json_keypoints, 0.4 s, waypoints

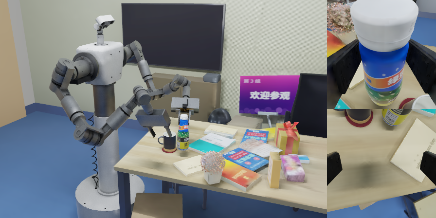R 510 -269 180, 22 42 -88, 98 -12 18, 94. L 590 -125 210, 20 -86 -47, -97 -23 1, 48. Camera 1034 -1675 877, -32 88 -34, 94 34 0
{"right": {"points": [483.9, -319.1, 286.2, 454.6, -262.0, 169.9, 565.8, -275.9, 190.9]}, "left": {"points": [566.7, -21.6, 266.8, 557.2, -132.5, 210.6, 623.4, -117.0, 210.0]}}

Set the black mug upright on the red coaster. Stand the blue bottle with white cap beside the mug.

{"right": {"points": [520.7, -413.2, 317.5, 477.9, -395.5, 193.0, 582.5, -356.2, 214.7]}, "left": {"points": [511.3, -124.0, 253.5, 502.2, -233.9, 196.6, 563.6, -220.9, 196.3]}}
